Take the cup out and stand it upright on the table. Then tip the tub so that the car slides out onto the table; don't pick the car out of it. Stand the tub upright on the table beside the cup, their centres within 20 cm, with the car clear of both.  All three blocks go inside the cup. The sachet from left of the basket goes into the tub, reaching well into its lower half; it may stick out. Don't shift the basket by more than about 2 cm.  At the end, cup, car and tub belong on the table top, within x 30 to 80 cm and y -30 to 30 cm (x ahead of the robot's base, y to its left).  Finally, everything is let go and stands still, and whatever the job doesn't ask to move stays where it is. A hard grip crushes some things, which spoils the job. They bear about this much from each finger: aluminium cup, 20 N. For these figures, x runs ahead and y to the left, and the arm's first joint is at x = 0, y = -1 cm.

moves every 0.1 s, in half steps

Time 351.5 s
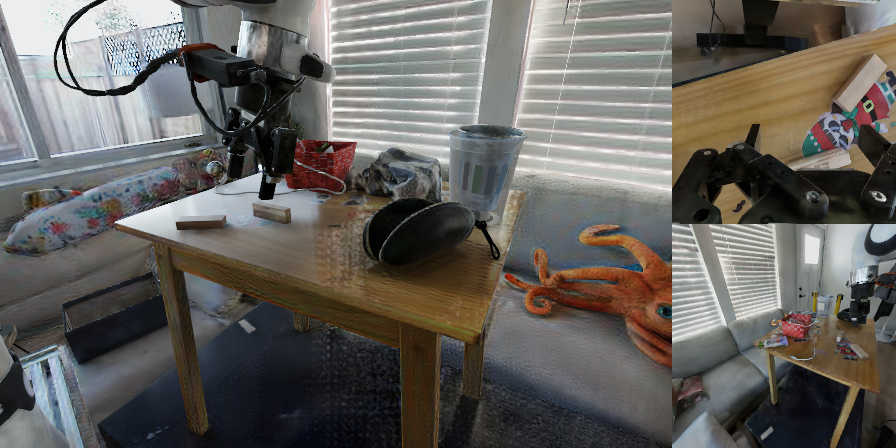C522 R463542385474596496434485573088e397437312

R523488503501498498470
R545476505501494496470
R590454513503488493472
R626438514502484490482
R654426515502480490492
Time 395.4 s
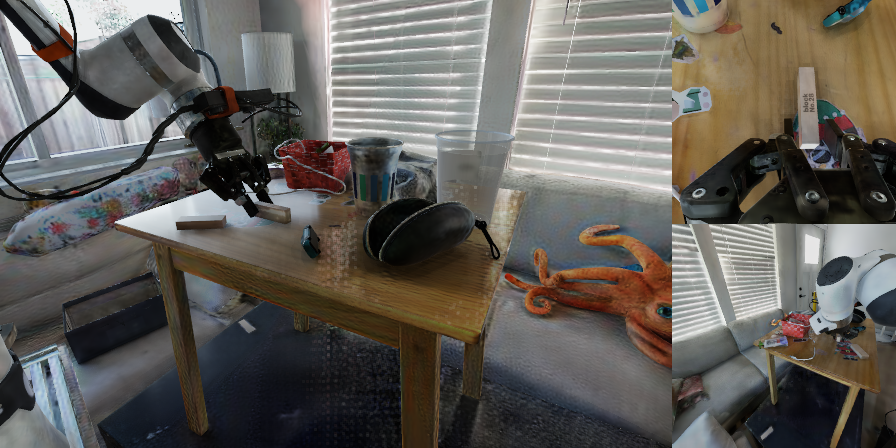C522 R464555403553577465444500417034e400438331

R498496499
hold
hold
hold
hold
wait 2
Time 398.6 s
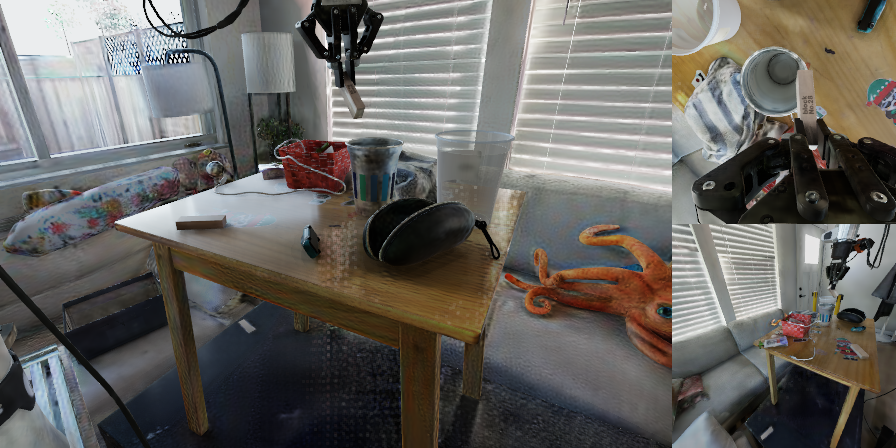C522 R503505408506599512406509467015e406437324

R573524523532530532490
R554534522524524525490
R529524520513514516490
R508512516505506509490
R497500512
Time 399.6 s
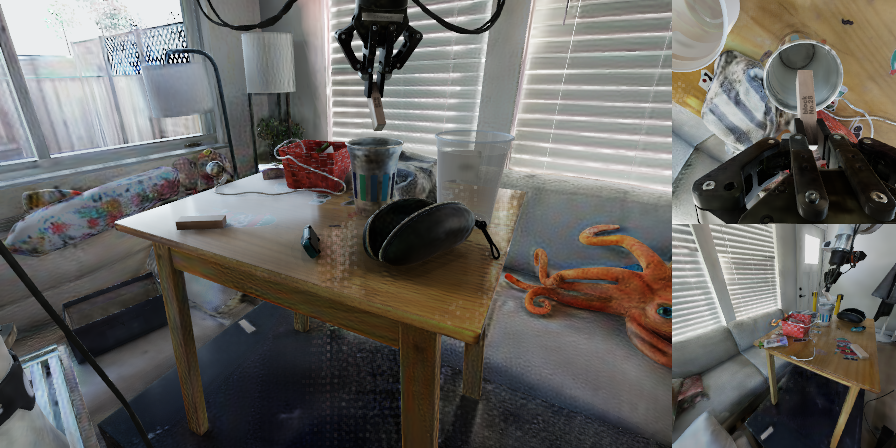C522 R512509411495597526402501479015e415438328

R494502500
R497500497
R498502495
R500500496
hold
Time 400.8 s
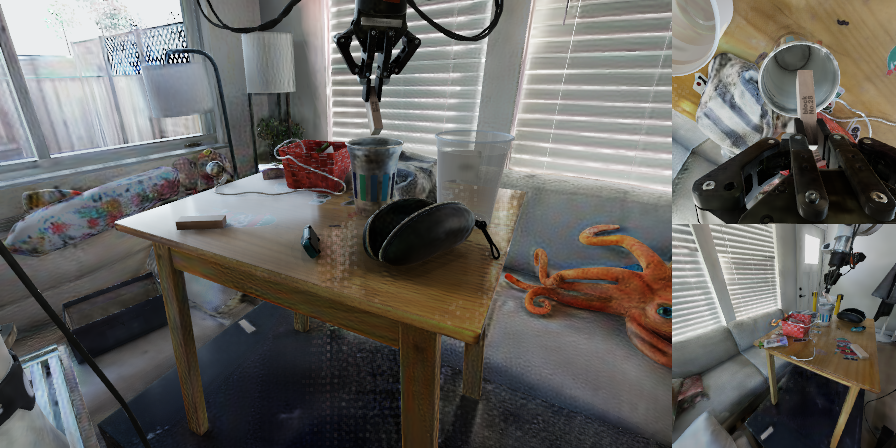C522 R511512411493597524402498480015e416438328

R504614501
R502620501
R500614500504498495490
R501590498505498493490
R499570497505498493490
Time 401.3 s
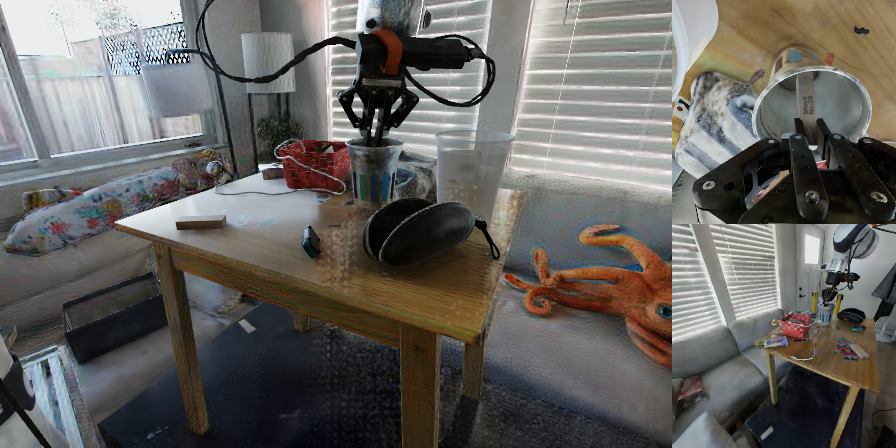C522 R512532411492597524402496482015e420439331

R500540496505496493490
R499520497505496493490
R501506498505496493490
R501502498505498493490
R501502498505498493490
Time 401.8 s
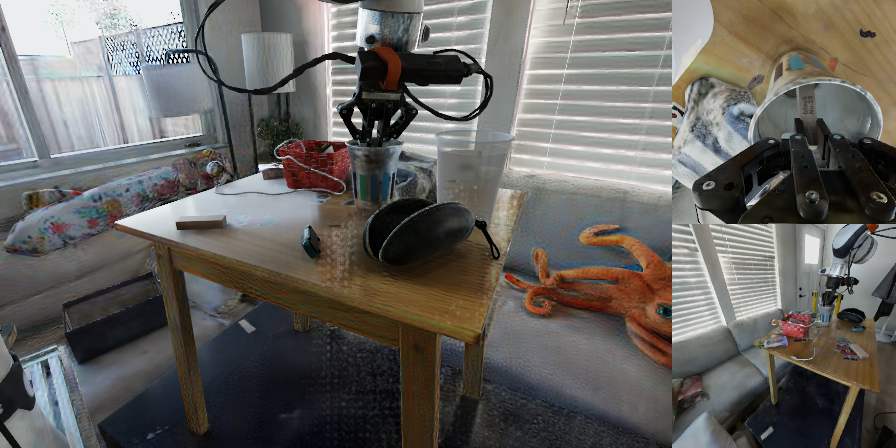C522 R512535411492597524402497481015e421440331

R501502498505498493490
R498502495502498494490
R494500493
R493498495
R493496495
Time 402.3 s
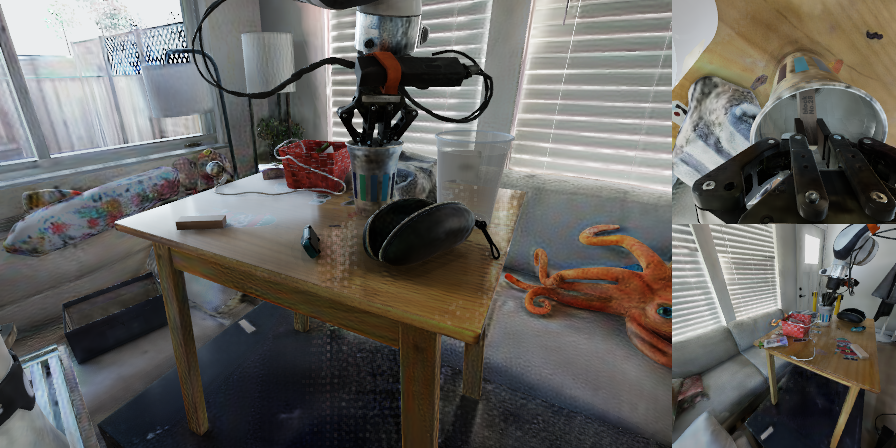C522 R512536411494597525402499480015e420439331

R496496499
hold
hold
hold
hold
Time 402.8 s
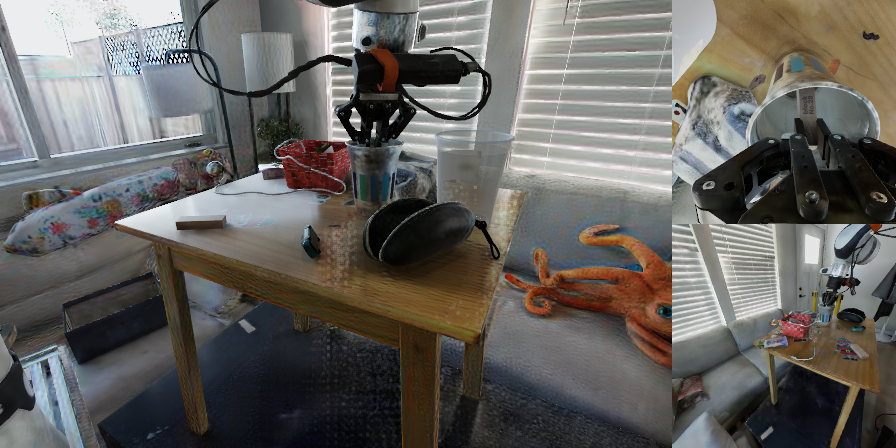C522 R511535411495597525402500480015e419439330

R502500501500500500514
R502498501500500500507
R502476501500500500507
R502452501
R500422500499502502500
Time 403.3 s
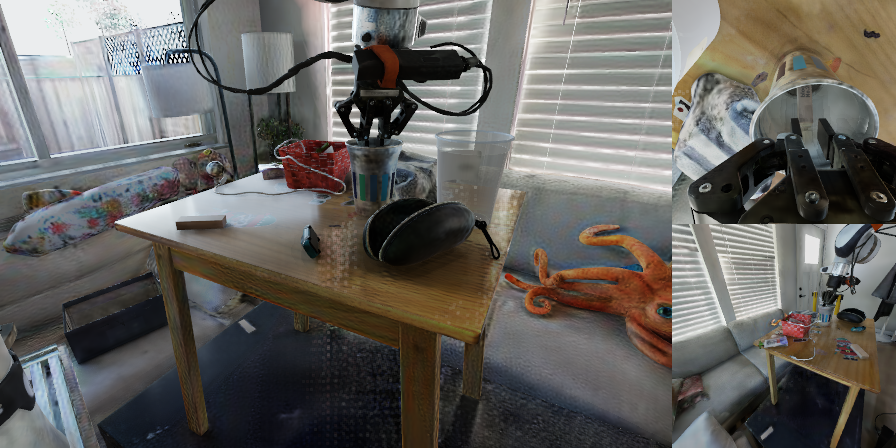C522 R512533411496596526402501480021e418439330

R493398497496504505500
R478410491489516511500
R466432482481528514500
R446464474469546522500
R428486469463558528500
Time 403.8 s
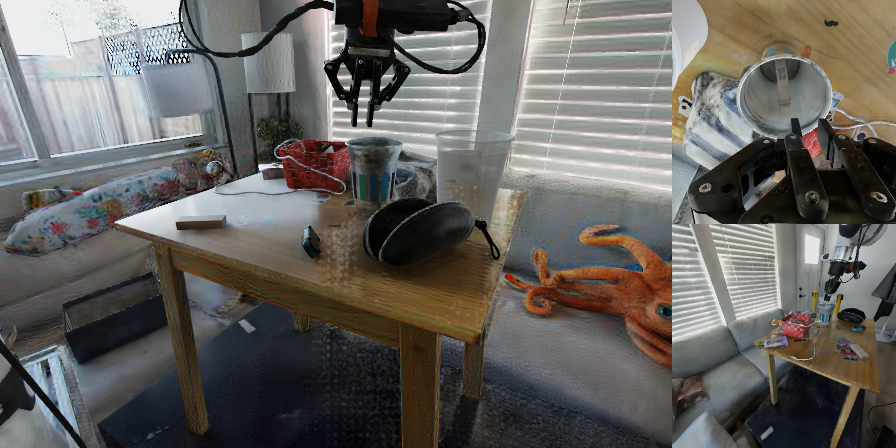C522 R506520410492597521400493495021e414438328

R416496468457570532500
R410498466452576533500
R408506461450578532500
R408512461450580532500
R409524459450580532500
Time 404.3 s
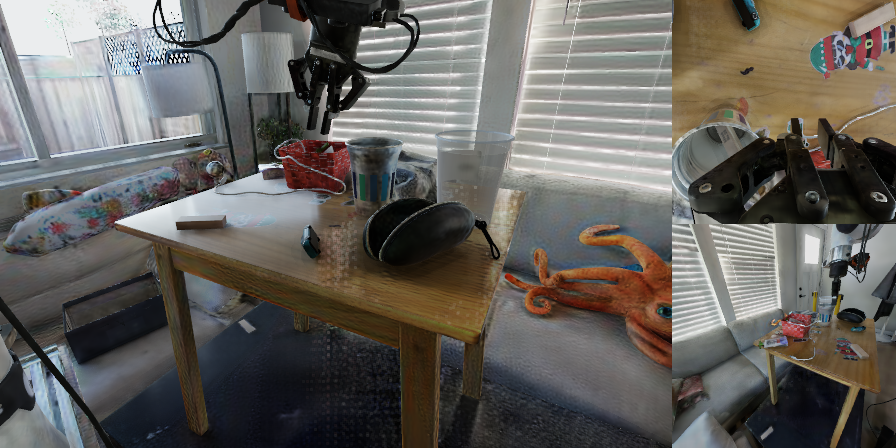C522 R487522405476597503413477544021e413438328

R409536459450582534500
R406550460450582534500
R403560463451582536500
R399570466451582536500
R399574468450582538500
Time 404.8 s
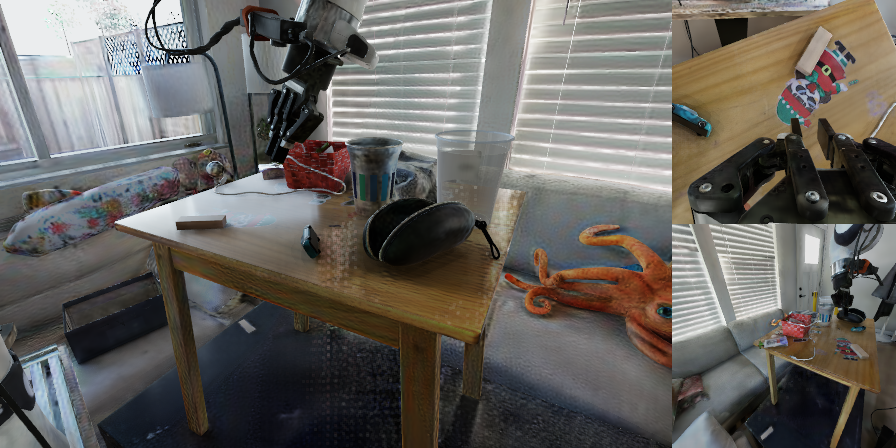C522 R469532399455589494452481586021e413438329

R405574468453578535500
R411570470456572534500
R432554475465558527500
R450538480472546521500
R475520488482530512500
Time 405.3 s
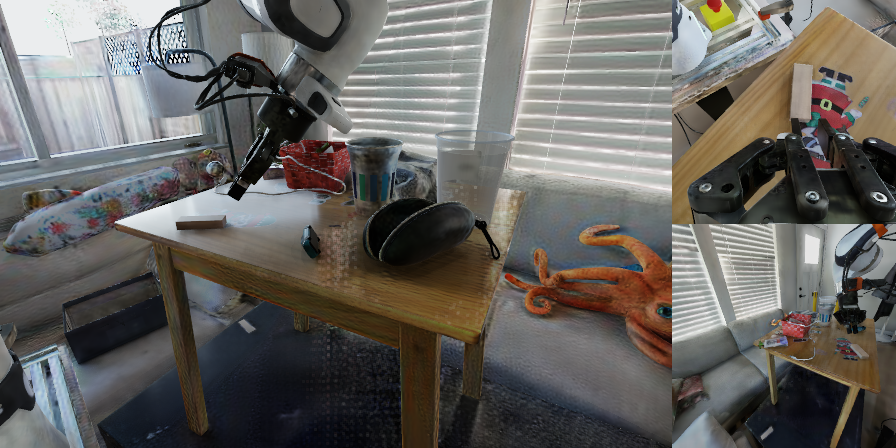C522 R454544394438578496488496599021e414438329

R491508494489520506500
R502500501492512503500
R504496501495510502500
R506496502495508502500
R506496500495506502500
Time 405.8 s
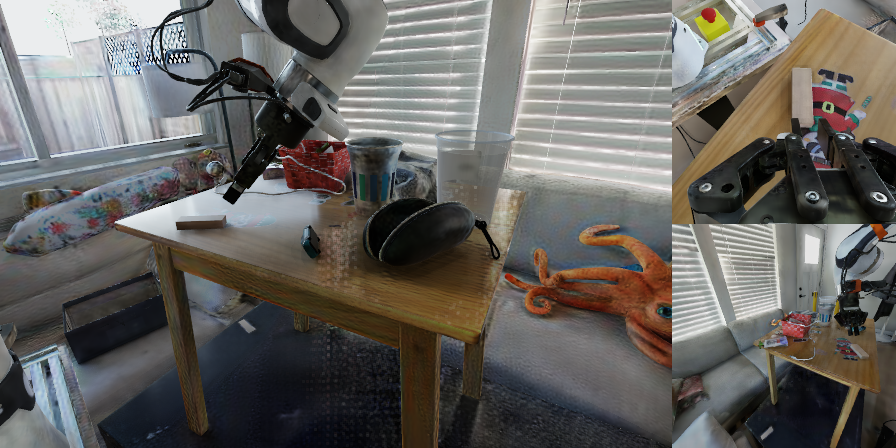C522 R453545394436577497494499600021e414438329

R506496500
R504496501
R504496501
R501496503
hold
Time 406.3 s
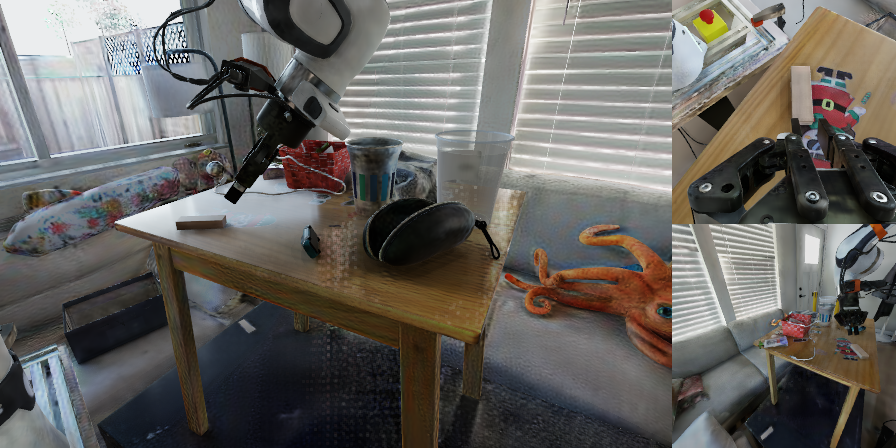C522 R454545394436577497496500600021e415438329

hold
hold
hold
hold
hold
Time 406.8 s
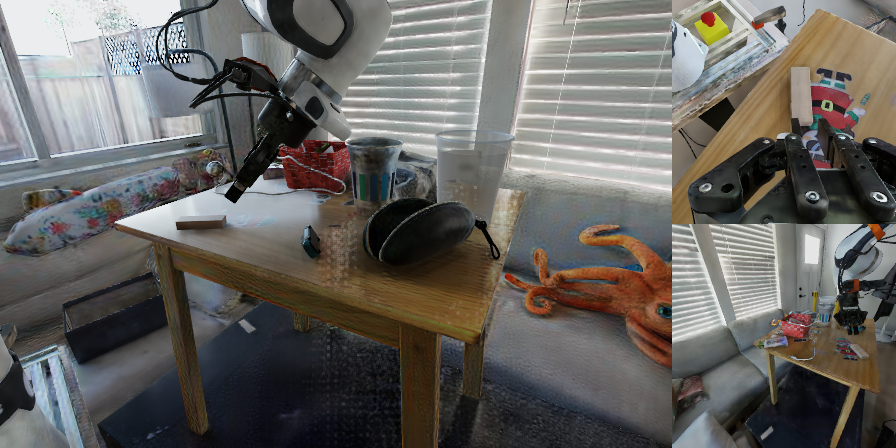C522 R454545394435576496495501600021e415438330

hold
hold
R484520498501502498519
R469540496501502498519
R458554496501502498517
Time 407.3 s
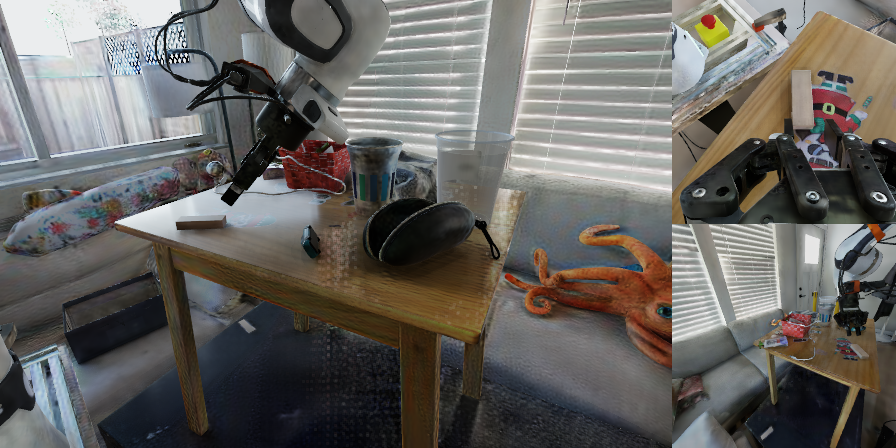C522 R452546394434575496496501600037e415438330

R453564498501502496507
R458558498
R464550498504500495500
R478534500505500493500
R489522500505500493500
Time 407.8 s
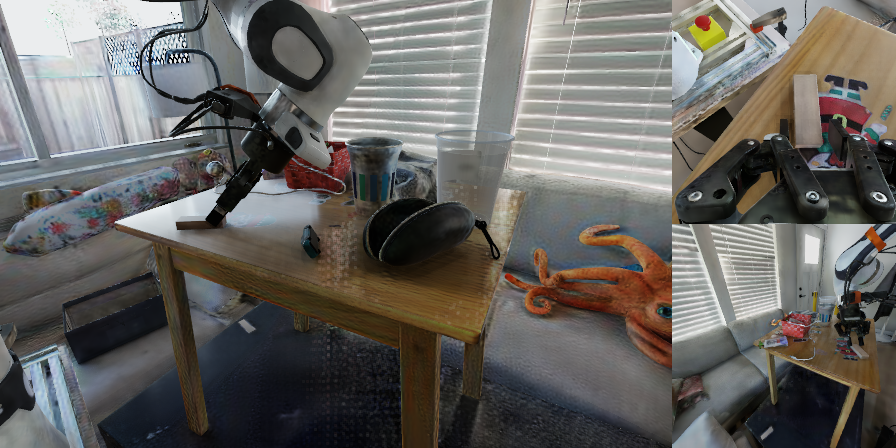C522 R446554394433574496496502600041e415438330

R496514500505500493500
R497510501505500493500
R497510501505500493500
R497510501505500493500
R496508499504500495500
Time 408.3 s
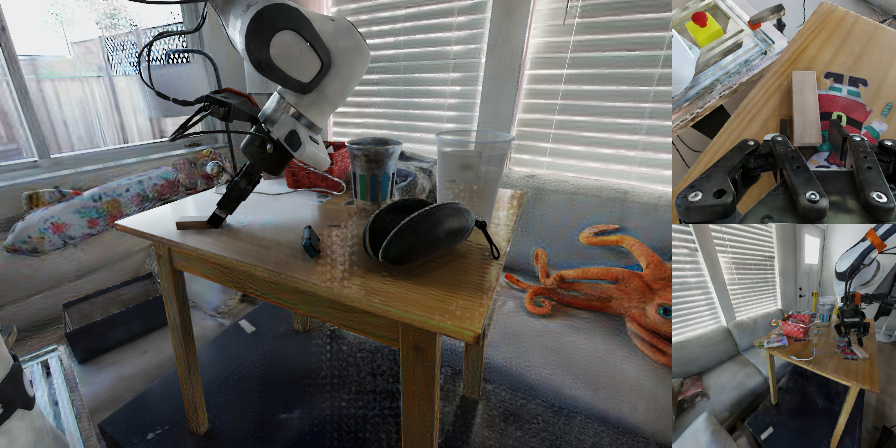C522 R446555394434575497496502600041e415438330

R494504498
R495500496
R497496497
hold
hold
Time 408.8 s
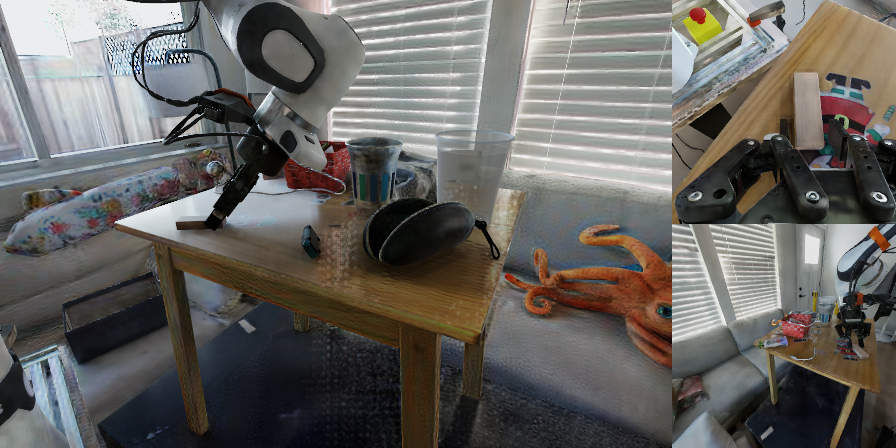C522 R445555394436576497496500600041e413438329

hold
hold
hold
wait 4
R502502501500500500460
R502502501500500500460
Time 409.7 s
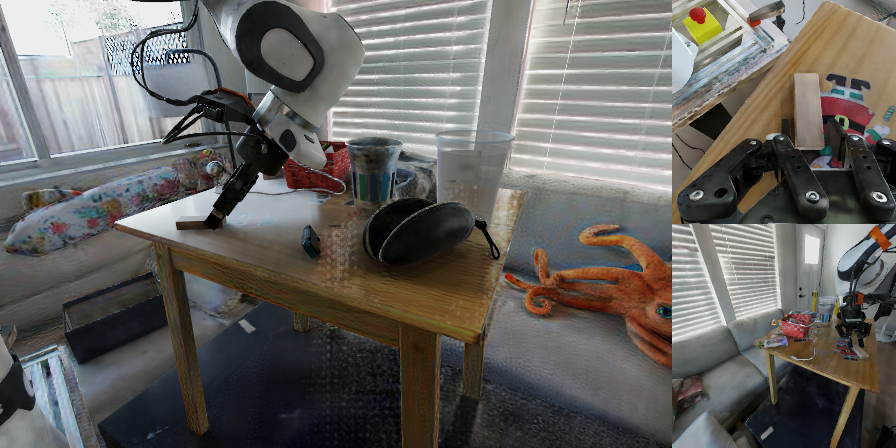C522 R445555393436577498496500600033e413438329

R502502501500500500462
R501502503500500500472
R501502503500500500476
R501502503500500500476
R501502503500500500476
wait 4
R504480501500498500490
R507456503501496498490
R529430508508486490490
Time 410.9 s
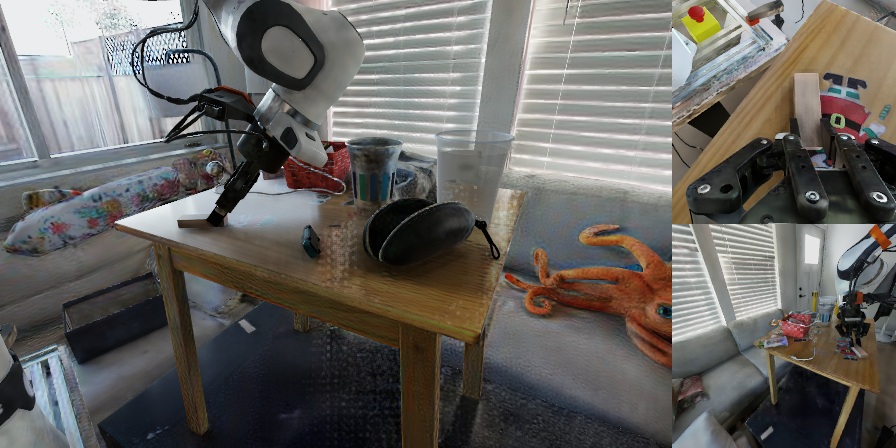C522 R446554395437577498496499600024e412438329

R549406507513474484490
R578382505519458473490
R597370505522446466490
R612364506527438461490
R615364508527434459490
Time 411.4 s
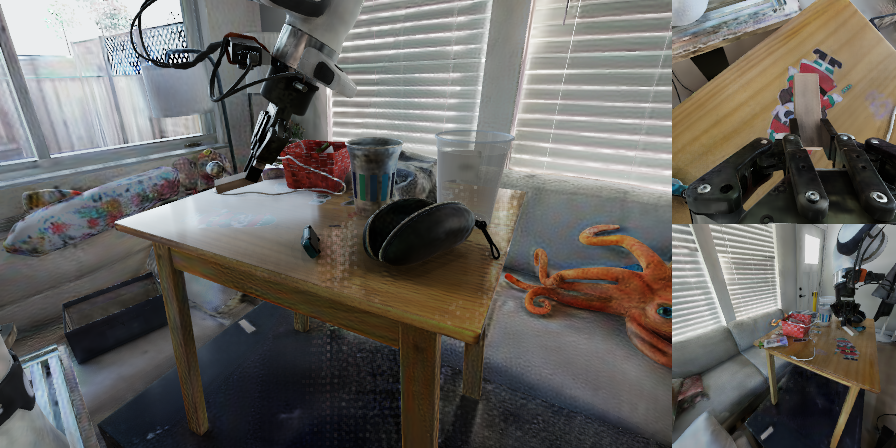C522 R463536400454589498467485593024e410437327

R620368507528432457490
R622372508528430457490
R625384510529430456490
R630394514530430452490
R634414515532430453490
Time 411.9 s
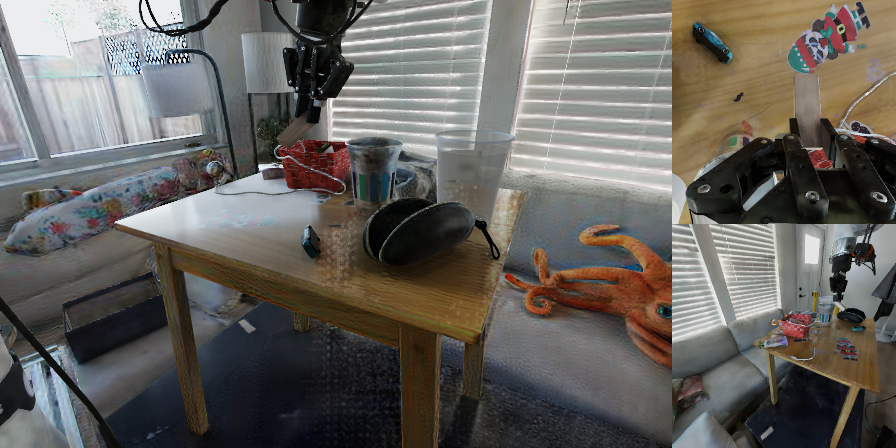C522 R487515406481598506427482565024e409437325

R633430517533430451490
R626454514530434454490
R616474512526438457490
R589492510518450466490
R565504511514462476490
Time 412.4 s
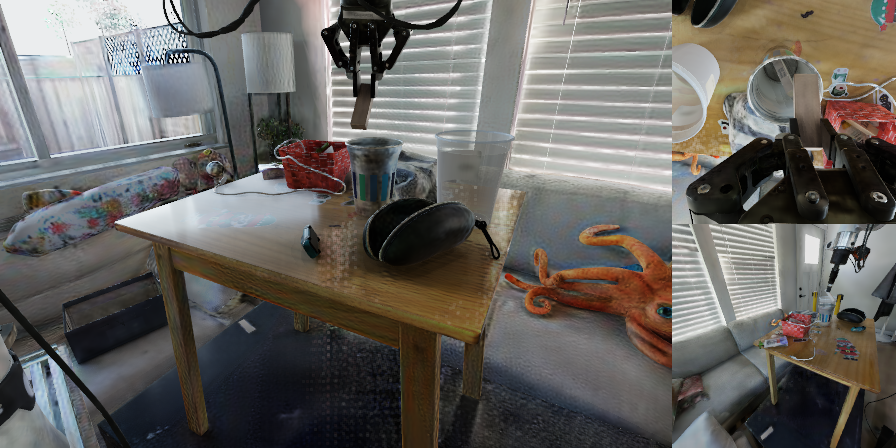C522 R509509409502598521406495532024e410437325

R534508507508476486490
R514504503506486491490
R502498501502492494490
R497494497
R495492496
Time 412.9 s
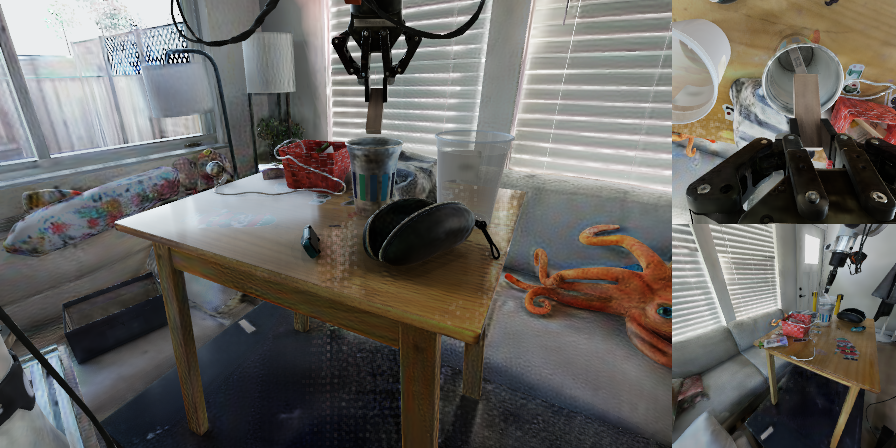C522 R513510411505597525403499523024e412437325

R496492494
R497494492
R497494492
R494494493
R496496494
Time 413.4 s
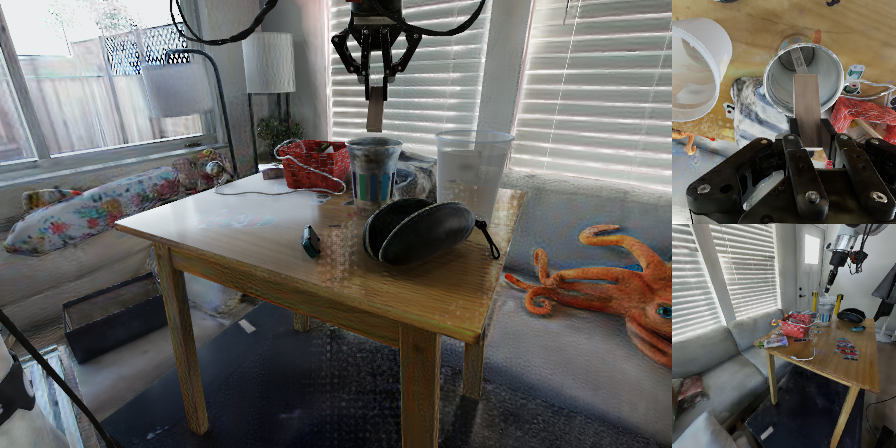C522 R513510410506597525402500522024e412437325

R495498496
hold
hold
hold
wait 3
R503520503
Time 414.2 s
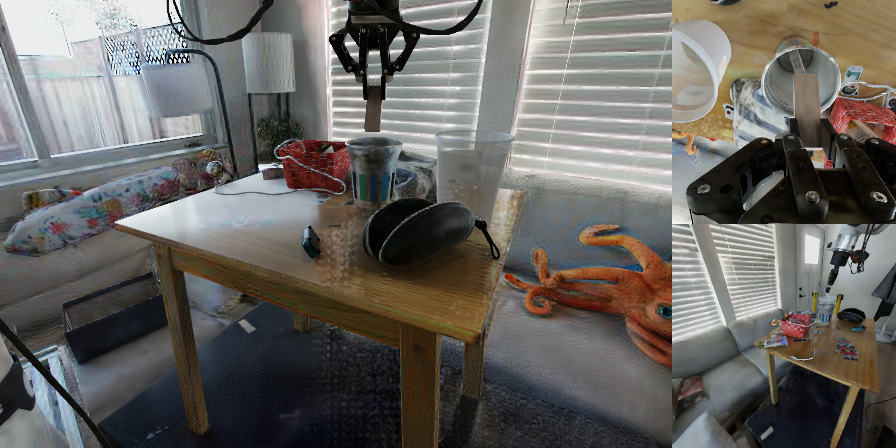C522 R513510410506597525402500522024e411437325

R503540503
R501570503
R500594504
R500600506
R501600509
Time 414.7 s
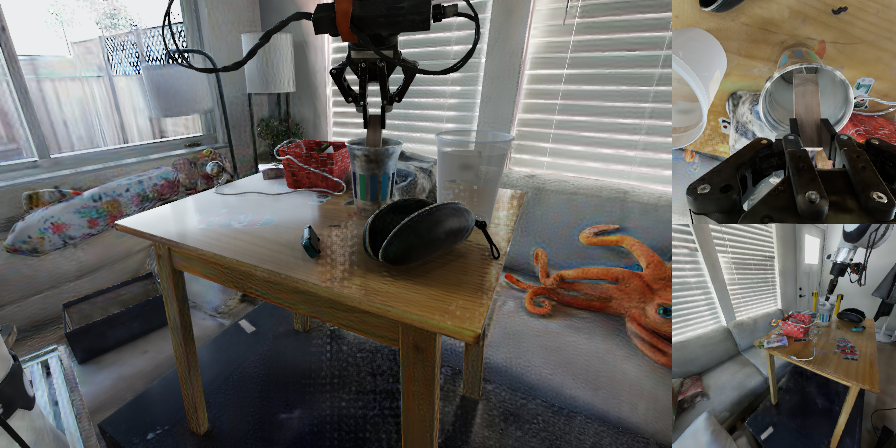C522 R513523409507597525403501522024e412437325

R500580511
R502562512
R502544512
R502536512
R502524512
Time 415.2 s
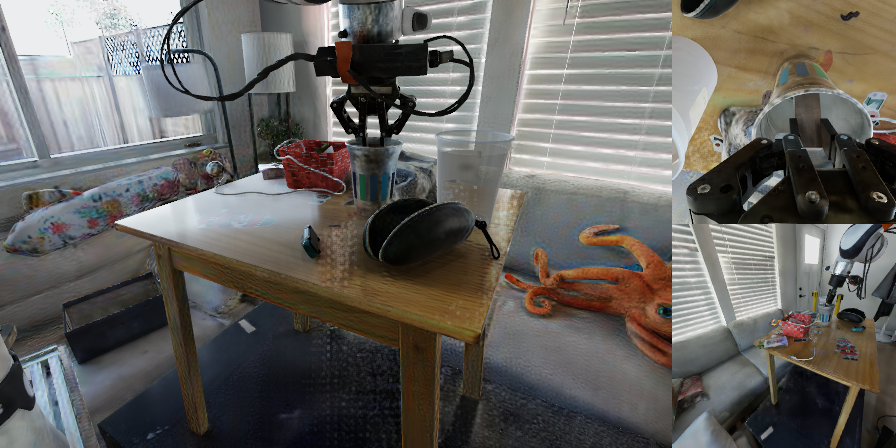C522 R513533409507597525403501522024e414438327

R502516512
R502508512
R502506512
R502504512
R503502510
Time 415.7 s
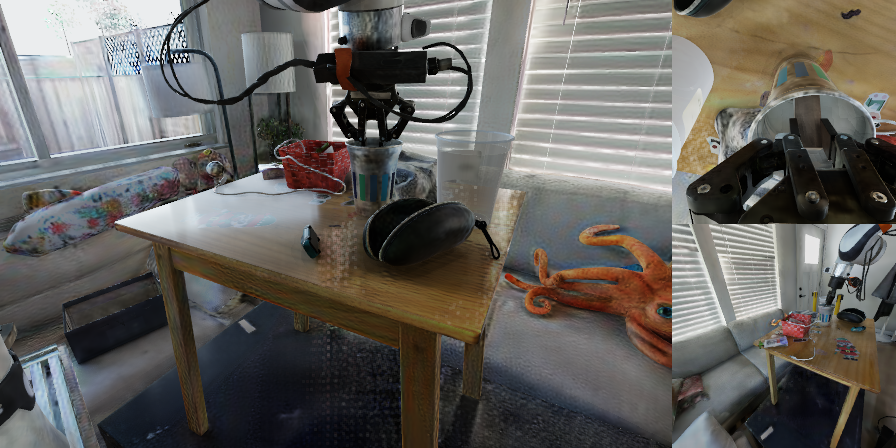C522 R512535409506597525402500522024e414438327

R504500506
R505498504
R505496504
R503498503
hold
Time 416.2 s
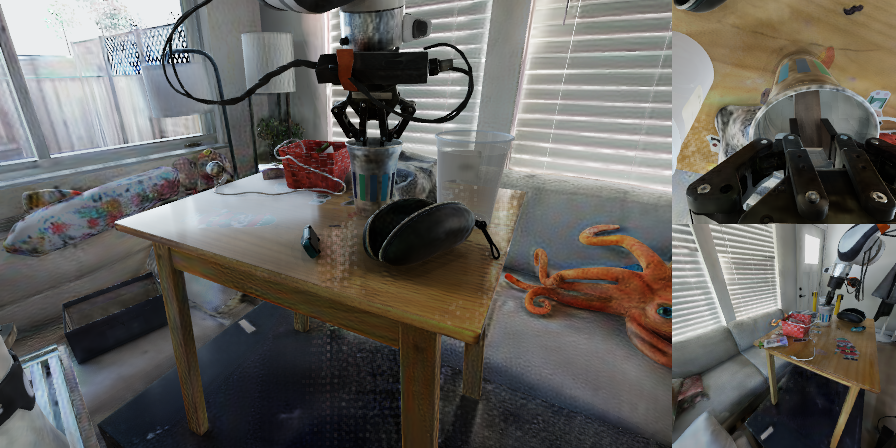C522 R513535410506597525402500522024e415438328

hold
hold
hold
hold
R499496497499500502514
R499496497499500502507
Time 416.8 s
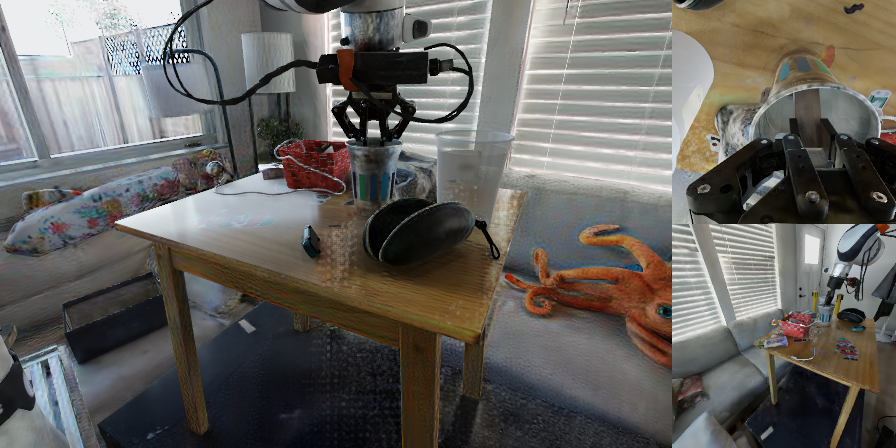C522 R513535411506596526402501522028e415438328

R499472497499500502507
R497448497
R491420501497498503500
R486398503495494502500
R472402517490484504500
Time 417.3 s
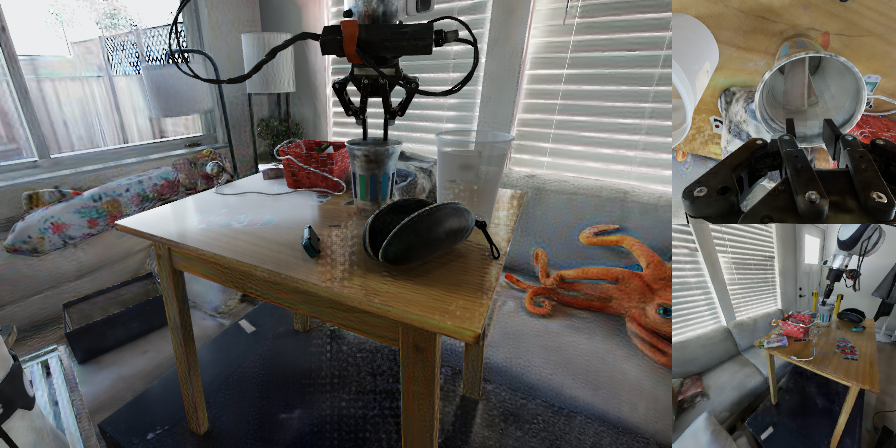C522 R513524413504596526402499519031e415438328

R458418528485474505500
R444452553478460506500
R437484571474448507500
R427518600467434508500
R424542618461422510500
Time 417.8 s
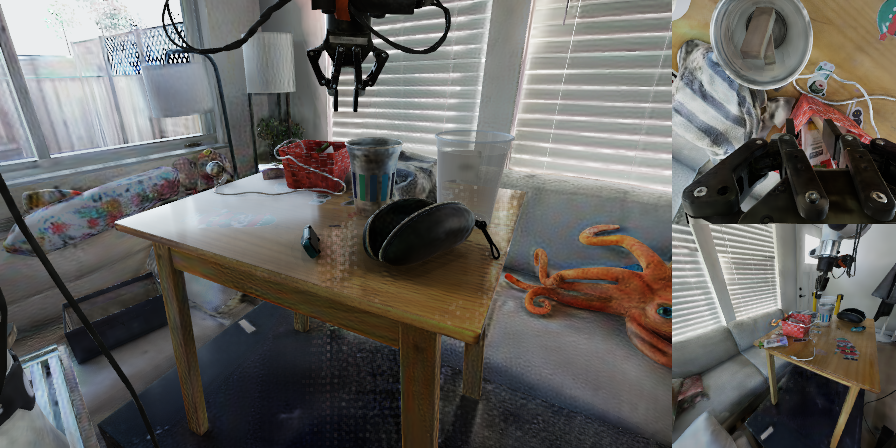C522 R499516427494599514401495489031e418440334

R425558627459418511500
R430562629459418511500
R447558615464428509500
R460548598469438507500
R480532570477454504500
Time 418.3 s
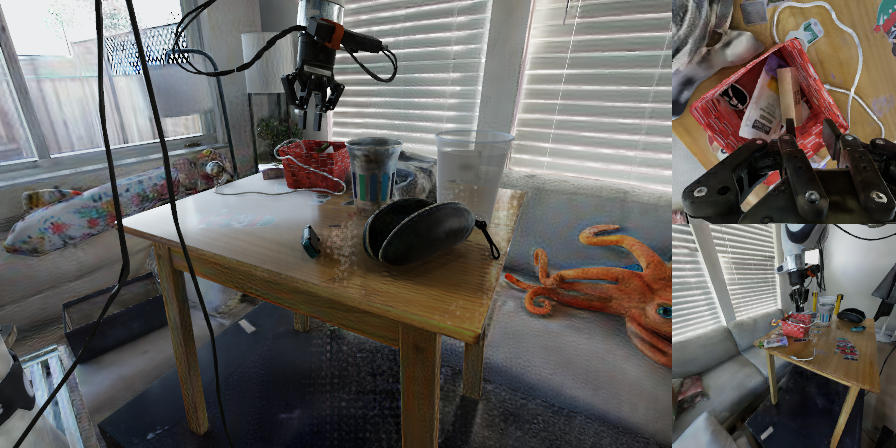C522 R482528449486598488418482446031e430450354

R493518549482468501500
R507504525489482500500
R512494507492490499500
R515490495493496497500
R512490492493498495500
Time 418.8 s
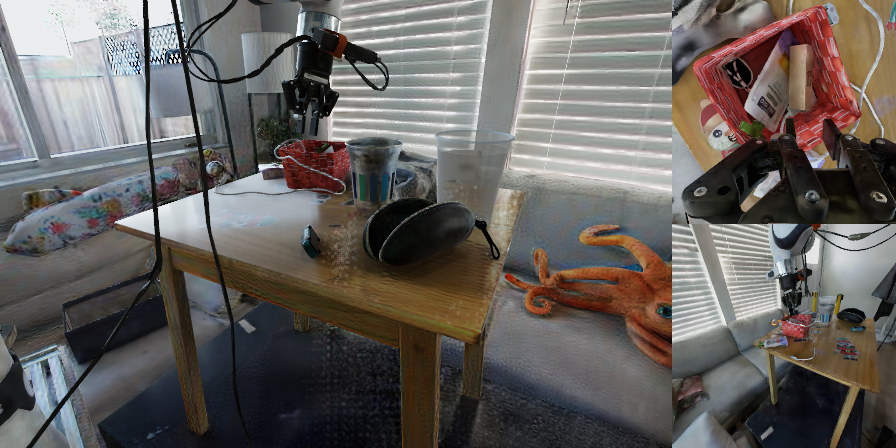C522 R481530455485597483425477438031e434457362

R510492491493498495500
R508494490493498495500
R505498493
R503500497
hold
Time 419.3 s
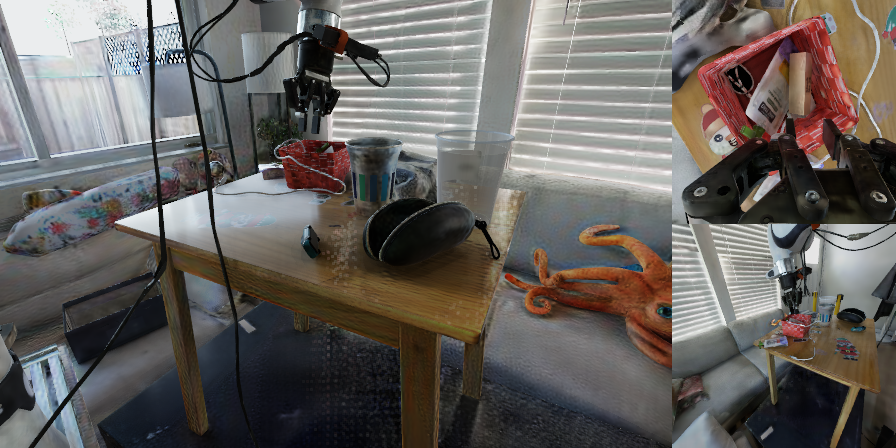C522 R482529454487597480425477438031e434457363

hold
hold
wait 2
R498516495500502500506
R497534490500502500506
R493560484500502500505
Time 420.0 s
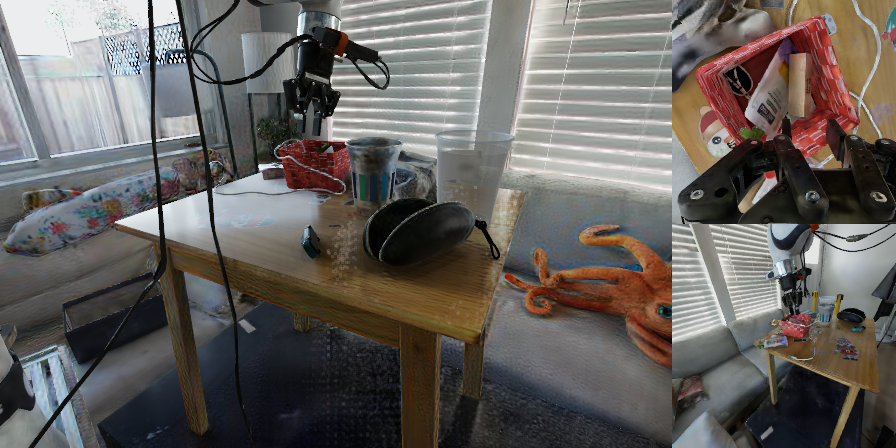C522 R482531453487597479426476438037e434458363

R492580482
R493588480
R492586477
R494566478
R494550478504504495500
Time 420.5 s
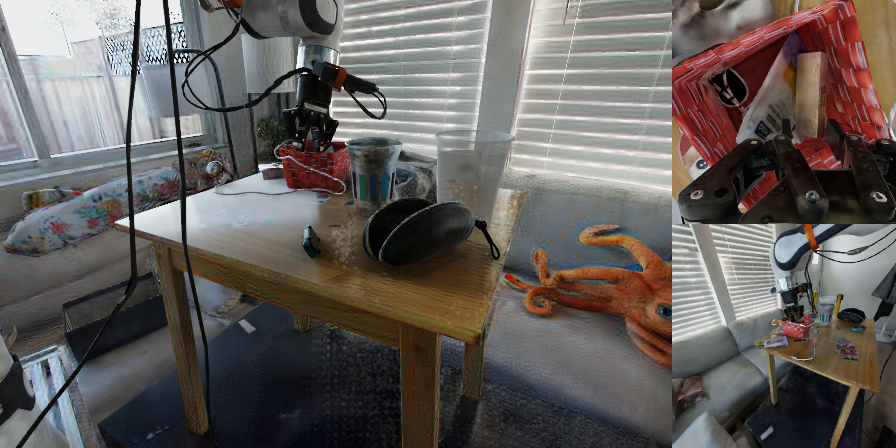C522 R480545452486596478426475438037e434458363

R496526483504504495500
R497512486504504495500
R501504487506502496500
R501504487506502496500
R501504487506502496500
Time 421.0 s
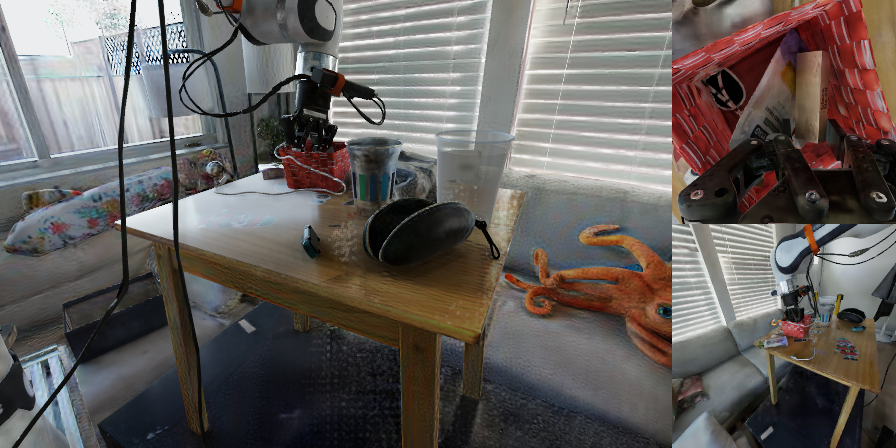C522 R480547451486597478426475438037e434457363

R501504487504502495500
R499504487
R495504485
R494506489
R494506493
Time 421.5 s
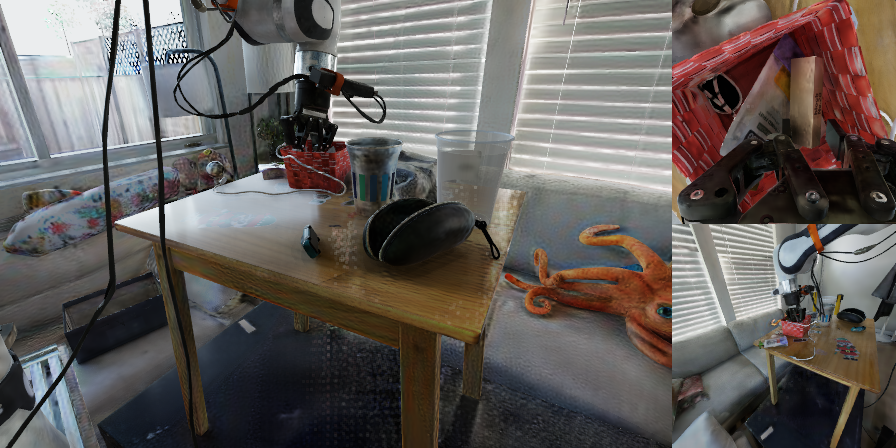C522 R480547450488597480425478438037e433455361

R496504499
hold
hold
hold
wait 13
R504504501
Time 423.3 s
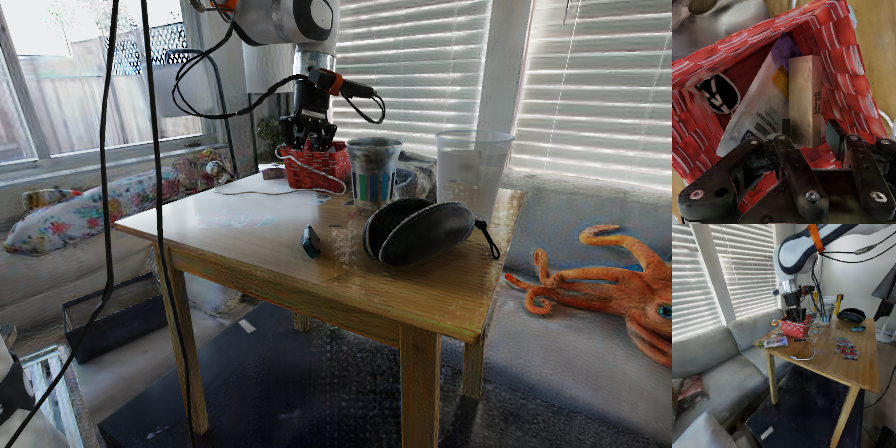C522 R480547450488597480425478438037e433455360

R506504502
R504504501
hold
hold
hold
hold
